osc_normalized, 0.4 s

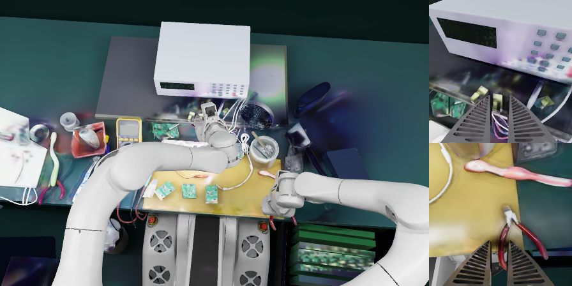R 375 -223 22, 5 0 -100, -9 -100 0, 29. L 688 32 106, 66 23 -71, 33 -94 0, 31. Camera 58 -17 1316, 40 0 -92, 5 -100 2

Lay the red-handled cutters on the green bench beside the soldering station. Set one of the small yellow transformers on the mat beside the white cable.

[0.003, -0.001, 0.000, 0.000, 0.000, 0.000, 0.50, 0.000, 0.000, 0.000, 0.000, 0.000, 0.000, 0.48]
